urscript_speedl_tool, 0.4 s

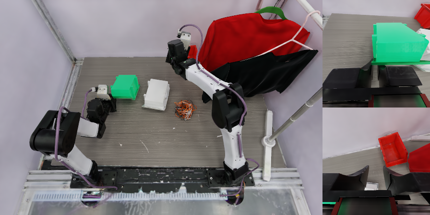R 67 678 688, 5 42 91, 98 17 -14, 46. L -266 797 505, 11 28 95, 99 -9 -9, 10. Camera 854, -1 87 49, 100 1 0

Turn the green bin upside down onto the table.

speedl(in_tool([-0.012, 0.017, 0.033, -0.04, -0.01, -0.09]), a=5) # right
rq_move(124) # right
speedl(in_tool([-0.023, -0.003, 0.006, -0.01, 0.01, 0.09]), a=5) # left
rq_move(255) # left
